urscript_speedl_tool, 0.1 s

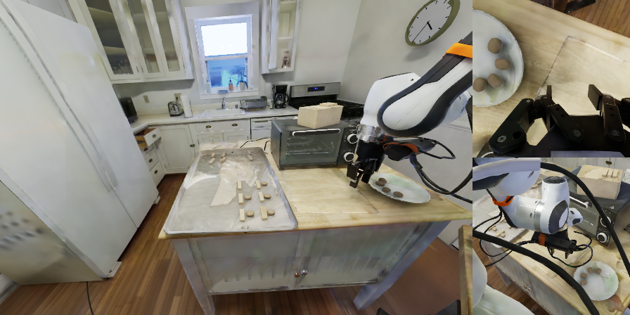R 430 362 430, 2 100 -4, -93 0 -36, 59. Camera 428, -3 47 88, 100 7 0

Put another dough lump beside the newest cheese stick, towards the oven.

speedl(in_tool([0.057, -0.134, 0.011, 0.03, 0.01, 0.42]), a=5)
rq_move(84)
